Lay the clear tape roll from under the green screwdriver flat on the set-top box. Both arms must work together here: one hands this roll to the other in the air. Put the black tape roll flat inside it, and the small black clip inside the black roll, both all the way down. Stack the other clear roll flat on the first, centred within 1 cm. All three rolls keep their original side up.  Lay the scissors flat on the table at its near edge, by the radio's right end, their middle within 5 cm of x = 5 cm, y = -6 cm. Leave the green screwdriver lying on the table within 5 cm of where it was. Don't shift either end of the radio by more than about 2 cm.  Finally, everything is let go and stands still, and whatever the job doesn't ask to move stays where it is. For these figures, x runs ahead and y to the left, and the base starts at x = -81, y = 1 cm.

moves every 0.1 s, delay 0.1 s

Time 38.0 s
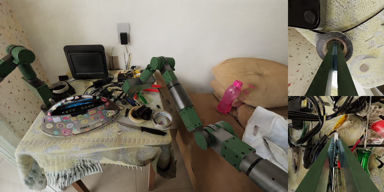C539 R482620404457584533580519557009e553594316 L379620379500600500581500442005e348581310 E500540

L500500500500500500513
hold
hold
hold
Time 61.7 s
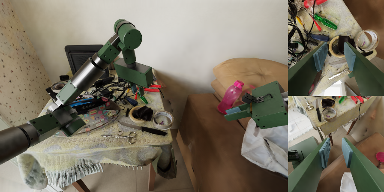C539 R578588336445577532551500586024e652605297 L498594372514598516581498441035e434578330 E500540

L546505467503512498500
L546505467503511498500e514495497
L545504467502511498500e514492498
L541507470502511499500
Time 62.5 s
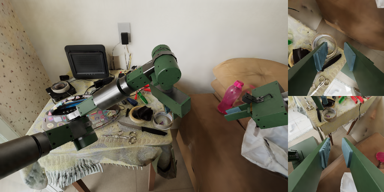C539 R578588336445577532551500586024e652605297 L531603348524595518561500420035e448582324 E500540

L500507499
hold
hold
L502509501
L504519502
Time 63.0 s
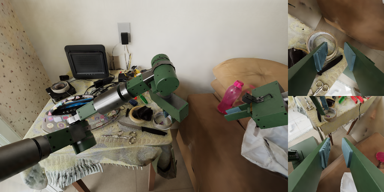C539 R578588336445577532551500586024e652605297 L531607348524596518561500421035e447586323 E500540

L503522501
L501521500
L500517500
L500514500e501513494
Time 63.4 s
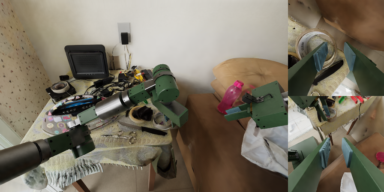C539 R578588336445577532551500586024e652605297 L532615349524595518561500421035e446590322 E500540

L500507500500499500464e502509495
L500503499500499500464
L500500499500500500480
L500500500500500500493
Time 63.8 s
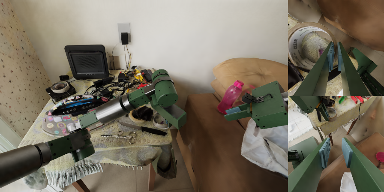C539 R578588336445577532551500586024e652605297 L531619349523596518562500421008e445593321 E500540

L500500500500500500493
L500500500500500500493
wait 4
L500489500
L500479500
L500464500
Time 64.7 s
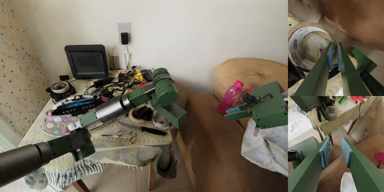C539 R578588336445577532551500586024e652605297 L531616349523596518562500421008e446591321 E500540

L500453501
L491455512
L481462523500499500493
L471477533500497500493
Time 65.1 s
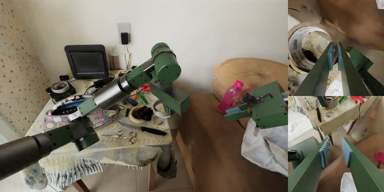C539 R578588336445577532551500586024e652605297 L529599352524595518561499421008e448581324 E500540

L466489539501497500493
L462494542500497500493
L463494542500497500493
L463495542500497500493
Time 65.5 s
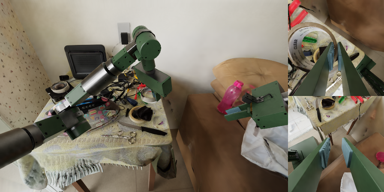C539 R578588336445577532551500586024e652605297 L515594368523596519564500423008e439576329 E500540

L463495542500497500493
L463494541500496500493
L463494541500496500493
L461495539500497500493
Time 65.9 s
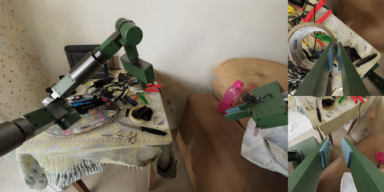C539 R578588336445577532551500586024e652605297 L500592386522596520568500426008e429571333 E500540

L458495536500497500493e486494503
L455495532500497500493e486499502
L453497528500496500493
L450498522500496500493
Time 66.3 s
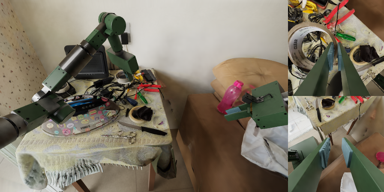C539 R578588336445577532551500586024e652605297 L479590402521596521571500430008e420568334 E500540

L448498518
L446500513500498500493e475509499
L445500508501497500493e475513498
L445502503
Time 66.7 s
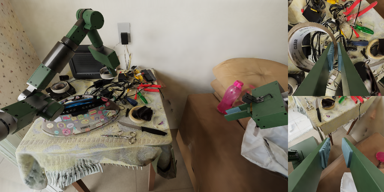C539 R578588336445577532551500586024e652605297 L460589407520595522573500432008e410569335 E500540

L444503500500497500493
L444503498499497500493
L444503498500498500493
L444502498500498500493
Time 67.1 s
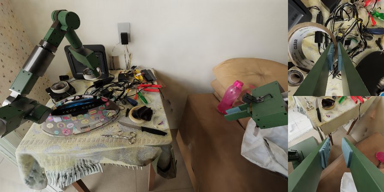C539 R578588336445577532551500586024e652605297 L437590408519595523575500434008e396573333 E500540

L444503498500497500493e471507492
L444502498e471506491
L444503498500498500493
L444503498500497500493
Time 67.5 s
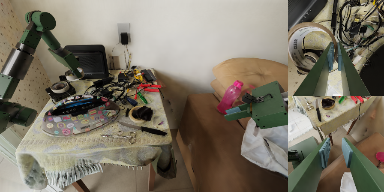C539 R578588336445577532551500586024e652605298 L413591407519595524577501436008e383576330 E500540

L444502497
L455509498499498500493
L466516499
L483522499
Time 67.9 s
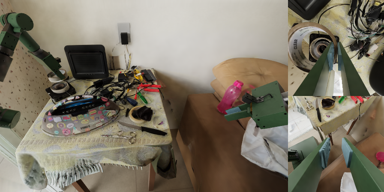C539 R578588336445577532550500586024e652605298 L390595406517596524579501439008e371577325 E500540

L495524499
L500515499
L500505500
hold
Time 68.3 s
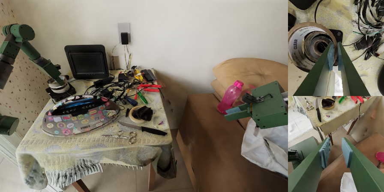C539 R578588336445577532551500586024e652605298 L390602406518596523579500439008e369581323 E500540

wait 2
L499501500
L499502500
L499503500501499500493
L499504500
L499504500
L499504500
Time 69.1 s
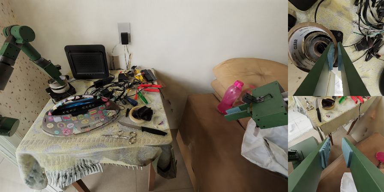C539 R578588336445577532551500586024e652605298 L390602406518595524579500439008e369583323 E500540

L499503501
L499503500
L499503500
L500504500
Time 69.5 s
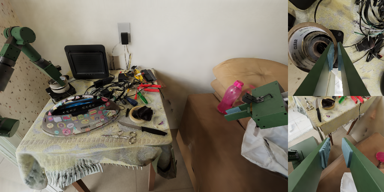C539 R578588336445577532551500586024e652605298 L390604406518595524580500440008e369583322 E500540

L500504500
L500504500
L500504500
L500504500
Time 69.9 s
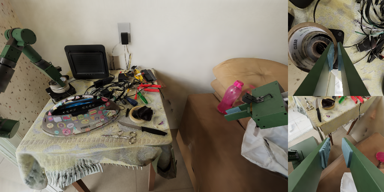C539 R578588336445577532551500586024e652605298 L390605406518595524580501440008e369584322 E500540

L500504500
L500500500
L500500500
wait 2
L500501500500500500521
L500501500500500500521
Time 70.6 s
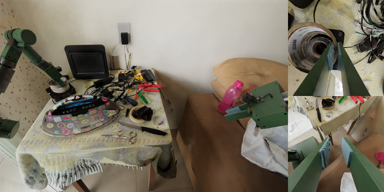C539 R578588336445577532551500586024e652605298 L390605407518595525580501440012e369584322 E500540

L500500500500500500511
hold
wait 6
L500488500
L500475500
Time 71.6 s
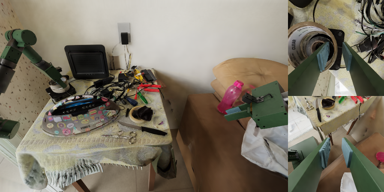C539 R578588336445577532551500586024e652605298 L389605406518595524580500440028e369584322 E500540

L499469497
L499469495
L496468485
L494466477
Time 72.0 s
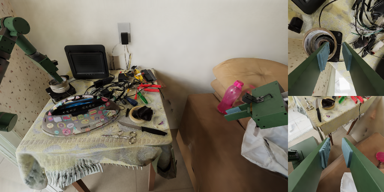C539 R578588336445577532551500586024e652605297 L389594404517596524580501439028e369578324 E500540

L492467473
L492467471
L495481483e484490494
L498495496e488493495
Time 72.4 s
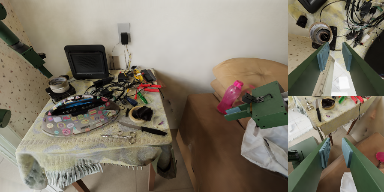C539 R578588336445577532551500586024e652605298 L386581394518595524580500440028e365574323 E500540

hold
hold
hold
hold
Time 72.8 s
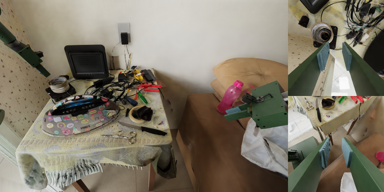C539 R578588336445577532551500586024e652605298 L385579393518595525580501440028e362573322 E500540

hold
hold
hold
hold
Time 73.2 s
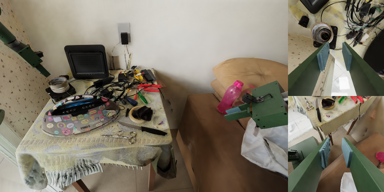C539 R578588336445577532551500586024e652605298 L385579393518595525580501440028e362573322 E500540

hold
hold
hold
hold
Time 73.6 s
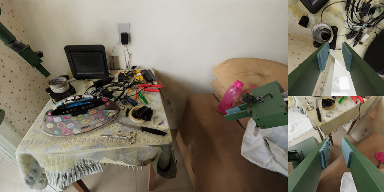C539 R578588336445577532551500586024e652605298 L385579393518595525580501440028e362573322 E500540

hold
hold
hold
hold
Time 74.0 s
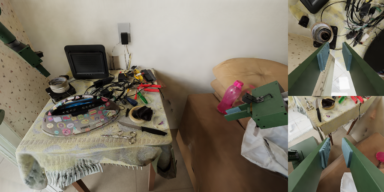C539 R578588336445577532551500586024e652605298 L385579393518595525580501440028e362573322 E500540

done
